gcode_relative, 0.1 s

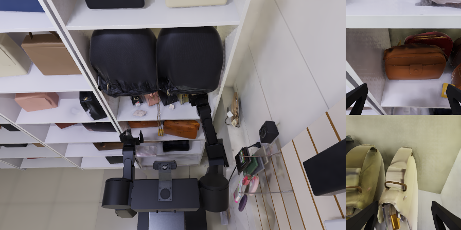R 613 -175 470, 97 20 -13, 22 -97 9, 68. L 442 235 263, 94 1 -34, 1 -100 -1, 99. Camera -140 -46 1446, 51 1 -86, -2 -100 -2

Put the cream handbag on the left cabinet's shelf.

T1 G91 G1 X4.5 Y2.1 Z-2.2 A-0.2 B0.0 C0.2 S68.9
T2 G91 G1 X0.0 Y0.0 Z0.0 A0.0 B0.0 C0.0 S99.0
